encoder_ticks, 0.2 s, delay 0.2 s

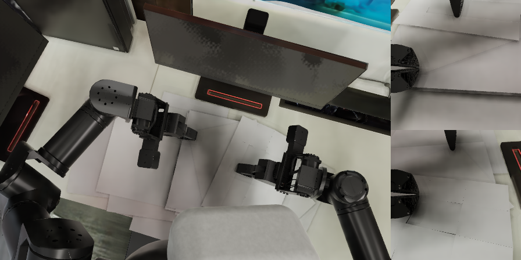R joints -7 -32 26 -100 -114 58 -48, 291 -41 27, 3 57 -82, -5 -82 -57, 0. L joints -23 39 -34 -87 -61 -62 -48, 355 109 25, 2 -47 -88, -2 88 -47, 0. Camera 146 54 1129, 21 5 -98, 22 -98 0
1966,1688,2349,905,752,2712,1499,0,1790,2488,1661,1053,1351,1344,1505,0

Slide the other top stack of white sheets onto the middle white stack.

1956,1723,2372,907,755,2694,1470,0,1792,2488,1659,1053,1352,1345,1501,0
